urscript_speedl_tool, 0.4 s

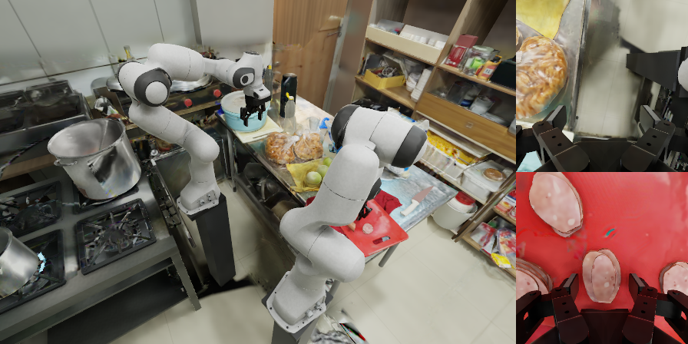R 451 943 742, 0 100 0, 61 0 -79, 58. L -24 662 1103, 0 100 -1, -74 -1 -67, 85. Camera 976, 0 67 74, 100 0 0

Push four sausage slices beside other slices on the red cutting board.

speedl(in_tool([0.000, 0.000, 0.000, 0.00, 0.00, 0.00]), a=5) # right
rq_move(81) # right
speedl(in_tool([0.000, 0.000, 0.000, 0.00, 0.00, 0.00]), a=5) # left
rq_move(0) # left
